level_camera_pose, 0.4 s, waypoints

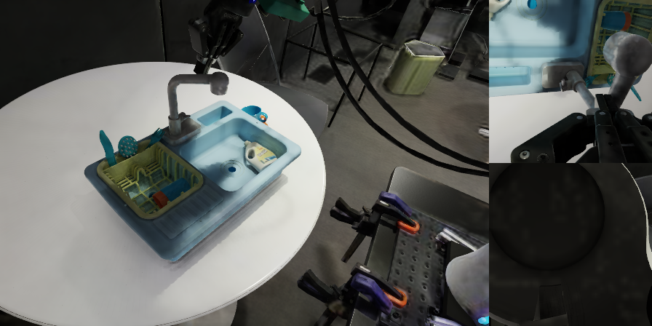R -50 269 508, -35 92 -14, -55 -33 -76, 0. Camera 547, 7 70 71, 99 -10 0
R488567377465592486445467424000

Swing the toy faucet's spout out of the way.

R483568364473596506421482441000
